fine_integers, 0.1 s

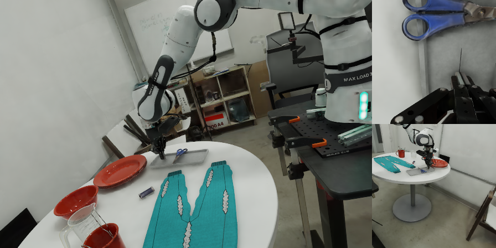R 701 -211 23, 5 -1 -100, 27 96 0, 1. Camera 346 679 439, 21 -93 -30, -95 -11 -30
70142,-21090,2296,4161,30665,-100,81

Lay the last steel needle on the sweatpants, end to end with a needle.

70523,-17966,7292,5447,30537,-66,50
